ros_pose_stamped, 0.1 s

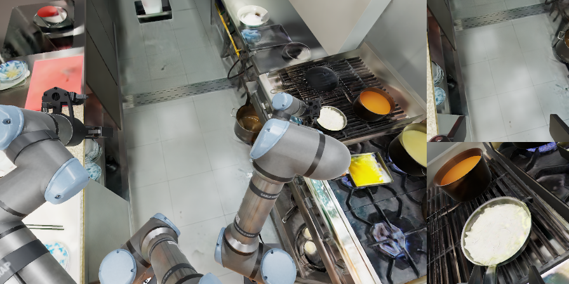R 656 -556 113, 19 -76 -62, -90 12 -42, 54. L 373 315 424, 46 -1 -89, 2 -100 2, 87. Camera 46 -31 1006, 46 -2 -89, 0 -100 2
right_pose: {position: {x: 0.6557, y: -0.5564, z: 0.1127}, orientation: {x: 0.526, y: -0.731, z: 0.404, w: 0.160}}
right_gripper: {position: 0.0540}
left_pose: {position: {x: 0.3728, y: 0.3152, z: 0.4236}, orientation: {x: 0.972, y: 0.011, z: 0.236, w: 0.007}}
left_gripper: {position: 0.0870}

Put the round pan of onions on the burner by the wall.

right_pose: {position: {x: 0.6960, y: -0.5445, z: 0.1088}, orientation: {x: 0.520, y: -0.735, z: 0.408, w: 0.155}}
right_gripper: {position: 0.0541}
